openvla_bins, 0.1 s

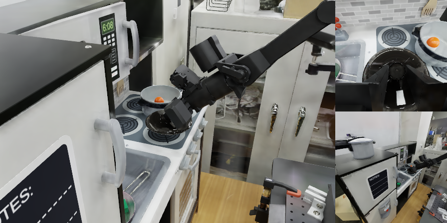R 6 3 787, -69 39 61, 44 -44 78, 23. Camera 477, 0 -87 -50

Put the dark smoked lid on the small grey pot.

129 119 133 128 129 129 0
